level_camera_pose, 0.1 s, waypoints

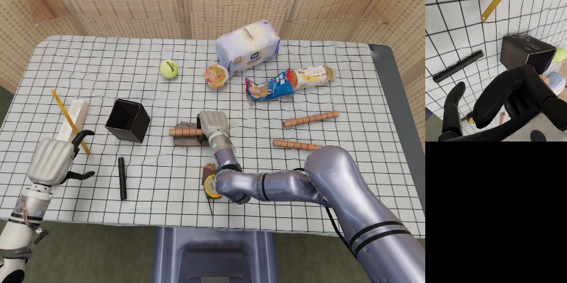R -51 699 305, -60 80 1, -2 -3 100, 22, tips -7 93 116, -20 114 142, -22 77 84, -37 81 73, -51 82 59. L -342 593 194, 47 79 40, 7 -48 87, 101, tips 0 63 143, 11 156 147, 16 79 82, 31 83 70, 47 86 60. Camera 739, -1 93 36, 100 1 0
R487675326440580501498497600022t500500500i500500500m500500500r500500500l500500500 L415648298547579540507452587101t500500500i500500500m500500500r500500500l500500500

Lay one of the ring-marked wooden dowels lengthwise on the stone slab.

R487676326440580501497497600050t498495508i500511503
